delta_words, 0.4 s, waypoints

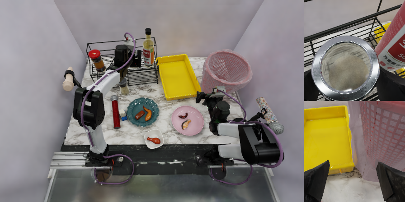R 324 724 473, -4 3 100, 100 1 4, 88. L -112 644 675, 25 32 92, 97 -1 -26, 83. Camera 852, 0 87 49, 100 0 0

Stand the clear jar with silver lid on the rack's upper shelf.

R right 0 tipaway 0 L left 4 down 10 near 3 tipnear 1 ccw 1 close 41
